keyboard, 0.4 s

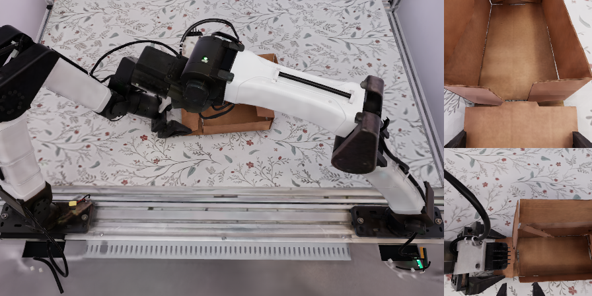R -40 555 422, -3 75 66, 100 -2 8, 21. L -80 731 452, 82 57 6, 8 0 -100, 80. Camera 750, 2 90 45, 100 -2 0

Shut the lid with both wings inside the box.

L> x10
